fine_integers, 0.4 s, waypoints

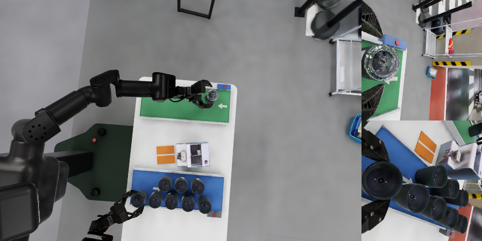R 359 -84 101, 60 36 -71, 52 -86 0, 69. L 694 507 100, 81 14 -57, 17 -98 0, 90. Camera 542 259 1283, -2 8 -100, 99 11 -1
35946,-8450,10112,-26308,-7302,-10842,6901,69379,50708,10035,-27016,-2382,-14208,9039

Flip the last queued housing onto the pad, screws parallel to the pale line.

36224,-8250,10280,-26255,-7272,-10857,9398,69222,50620,10430,-27101,-2508,-14240,2846
